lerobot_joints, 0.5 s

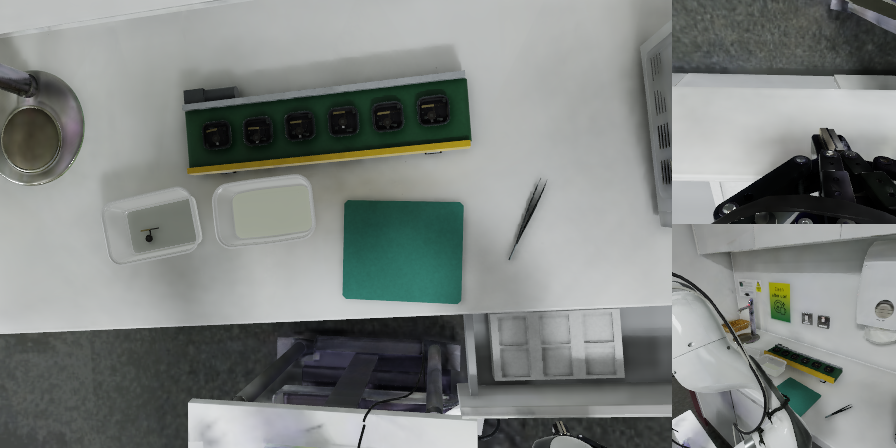R joints -31 14 -37 -143 44 150 -112, 179 -437 -71, 21 1 -98, -9 100 -1, 1. Camera 549 -210 917, -1 17 -99, 0 -99 -17
{"j1.pos": -31.4, "j2.pos": 14.2, "j3.pos": -36.7, "j4.pos": -142.5, "j5.pos": 44.3, "j6.pos": 149.6, "j7.pos": -112.0, "grip.pos": 1}

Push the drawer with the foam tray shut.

{"j1.pos": -31.2, "j2.pos": 16.1, "j3.pos": -32.4, "j4.pos": -139.9, "j5.pos": 53.0, "j6.pos": 148.7, "j7.pos": -113.5, "grip.pos": 0}
